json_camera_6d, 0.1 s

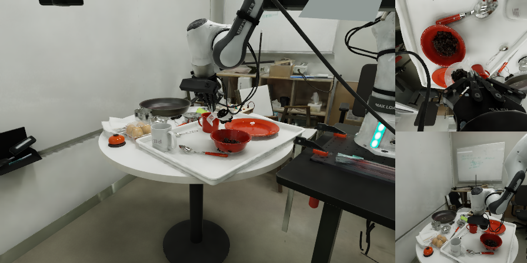R 60 -94 996, 18 74 65, -87 -18 45, 6. Camera 408, 0 -94 -35
{"arm": {"position": [0.060, -0.094, 0.996], "rotation": [-0.451, 0.651, -0.611, -0.874, -0.183, 0.451], "gripper": 0.006}}

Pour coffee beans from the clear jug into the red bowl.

{"arm": {"position": [0.091, -0.089, 0.985], "rotation": [-0.329, 0.799, -0.504, -0.917, -0.143, 0.372], "gripper": 0.000}}
